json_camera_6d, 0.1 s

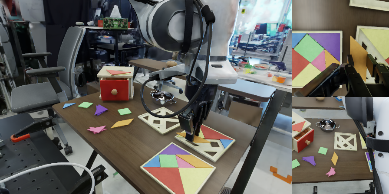R 127 101 456, -4 91 41, 67 -28 69, 28. Camera 318, 4 -91 -41
{"arm": {"position": [0.127, 0.101, 0.456], "rotation": [-0.740, -0.298, 0.603, 0.672, -0.278, 0.686], "gripper": 0.028}}

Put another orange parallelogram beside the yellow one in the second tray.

{"arm": {"position": [0.135, 0.110, 0.472], "rotation": [-0.681, -0.321, 0.658, 0.731, -0.253, 0.634], "gripper": 0.000}}
